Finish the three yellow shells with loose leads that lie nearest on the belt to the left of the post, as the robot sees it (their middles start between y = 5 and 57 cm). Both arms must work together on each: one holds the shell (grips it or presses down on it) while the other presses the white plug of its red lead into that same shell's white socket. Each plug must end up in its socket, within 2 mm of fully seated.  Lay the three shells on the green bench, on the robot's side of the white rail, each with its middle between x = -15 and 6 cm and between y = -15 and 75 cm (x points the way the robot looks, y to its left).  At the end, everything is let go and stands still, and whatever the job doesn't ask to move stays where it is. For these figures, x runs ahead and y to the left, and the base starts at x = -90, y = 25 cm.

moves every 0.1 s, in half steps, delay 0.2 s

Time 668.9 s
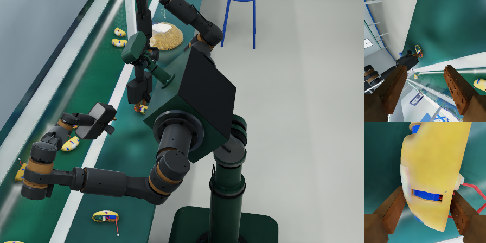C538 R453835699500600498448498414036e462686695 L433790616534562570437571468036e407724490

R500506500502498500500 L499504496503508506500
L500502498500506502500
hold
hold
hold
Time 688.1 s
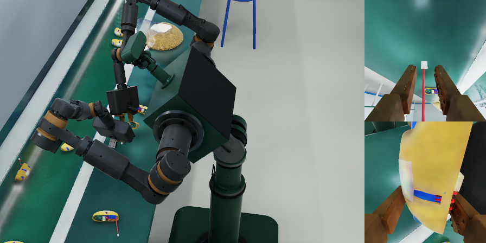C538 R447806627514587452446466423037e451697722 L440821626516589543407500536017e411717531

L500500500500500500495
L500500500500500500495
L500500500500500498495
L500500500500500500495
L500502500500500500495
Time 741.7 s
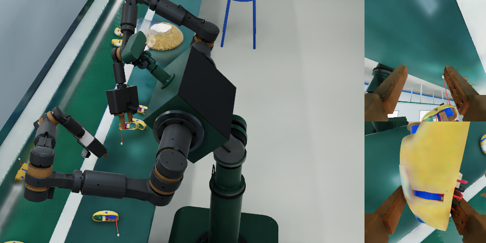C538 R446805627514587452446466423036e450698723 L426812597539587529437502578036e402736502

L552534613e503514619
L559534604e510514612
L545524570e510510575
L521510527e505506530
L503502504
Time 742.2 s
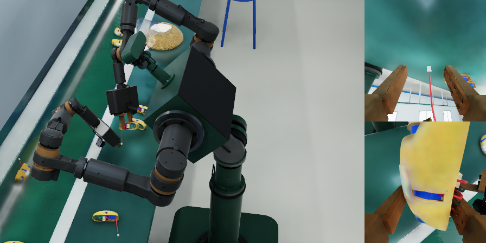C538 R446805627514587452446466423036e450698723 L437819621539587530437501578036e403738523

hold
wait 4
L502502502500498500494
L505502503500496500494
L505502503500496500487
L503502504500498498489
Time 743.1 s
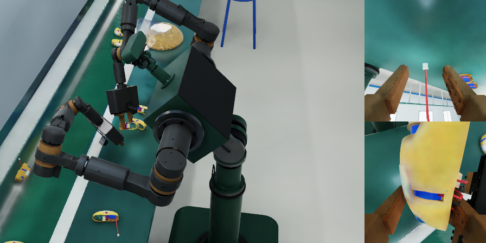C538 R446805627514587452446466423036e450698723 L438820623539587530436502577032e403738527

L503504504498498498494
L505504503498496500500
L505502503
L502502502500496498500
L502502502
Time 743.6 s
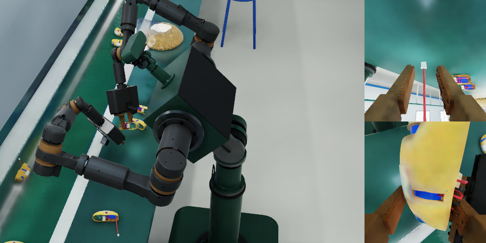C538 R446805627514587452446466423036e450698723 L439820624538587531434503575021e404738527

L502502502500496498500
L503502504
L505504503498498500500
L505504503498496500500
hold
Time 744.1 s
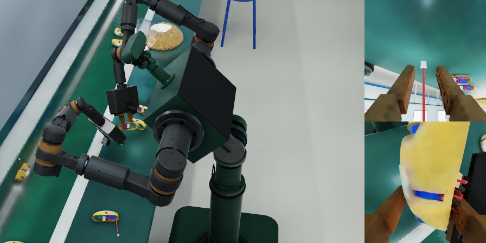C538 R446805627514587452446466423036e450698723 L440821625538587531432504573021e404738528

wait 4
L502500500
L504500497
L504500497
hold
hold
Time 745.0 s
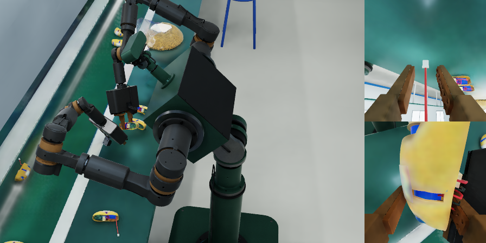C538 R446805627514587452446466423036e450698723 L441821625538587531431504572021e404738528

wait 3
L500500500500500500495
L502500500500500498495
L502502500500500498495
L500502500500500500495
L500500500500500500495
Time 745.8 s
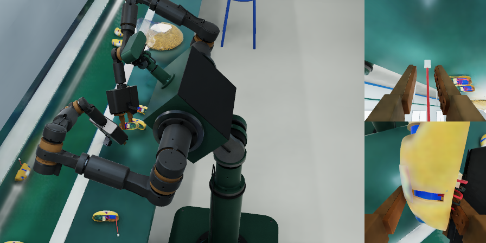C538 R446805627514587452446466423036e450698723 L441821625538587531431505572016e404738528

L500500500500500500495
L500500500500500500495
L500500500500500500495
L500500500500500500495
L500500500500500500495
